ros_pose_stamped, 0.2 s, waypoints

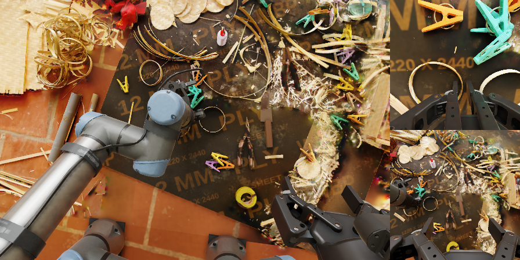R 374 -287 422, 48 -1 -88, -1 -100 1, 88. L 472 -40 18, -3 -8 -100, 38 -92 6, 17. Camera 438 -109 763, 0 6 -100, 11 -99 -6
right_pose: {position: {x: 0.3739, y: -0.2871, z: 0.4216}, orientation: {x: 0.969, y: -0.003, z: 0.247, w: 0.005}}
right_gripper: {position: 0.0876}
left_pose: {position: {x: 0.4718, y: -0.0400, z: 0.0177}, orientation: {x: 0.980, y: 0.194, z: -0.022, w: 0.035}}
left_gripper: {position: 0.0171}

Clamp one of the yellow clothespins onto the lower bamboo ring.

left_pose: {position: {x: 0.4684, y: -0.0437, z: 0.0325}, orientation: {x: 0.979, y: 0.201, z: -0.020, w: 0.022}}
